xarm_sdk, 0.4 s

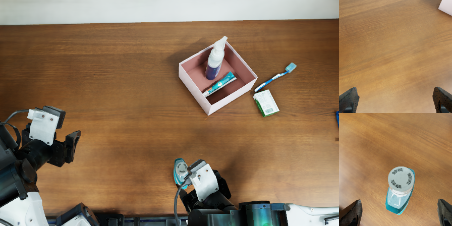R 108 -43 191, 62 45 -64, 57 -82 -2, 70. L 225 273 252, 70 -24 -67, -32 -95 0, 69. Camera -1 7 920, 37 0 -93, -1 -100 -1
right.set_servo_cartesian([108.1, -43.0, 191.1, -178.0, -50.1, 33.0])
right.set_gripper_position(609)
left.set_servo_cartesian([224.9, 272.5, 251.8, -179.9, -47.9, -18.8])
left.set_gripper_position(600)

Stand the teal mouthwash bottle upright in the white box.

right.set_servo_cartesian([138.7, -23.1, 157.9, -179.4, -46.1, 37.2])
right.set_gripper_position(601)
left.set_gripper_position(601)
